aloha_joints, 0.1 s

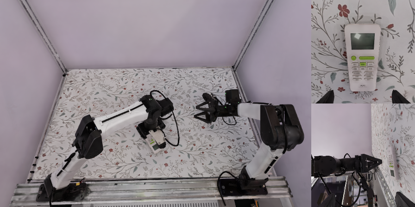R joints 1 107 52 -10 -86 28, 321 -223 146, 1 100 -6, -4 -6 -100, 76. L joints -57 139 128 -80 1 92, 245 5 78, -2 1 -100, -50 86 2, 72. Camera -116 -2 889, 55 -2 -83, -3 -100 1
[-1.001, 2.418, 2.227, -1.402, 0.026, 1.598, 0.79, 0.011, 1.863, 0.914, -0.180, -1.509, 0.486, 0.83]

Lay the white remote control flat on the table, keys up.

[-0.996, 2.394, 2.251, -1.434, 0.028, 1.603, 0.80, 0.009, 1.869, 0.922, -0.174, -1.557, 0.486, 0.83]
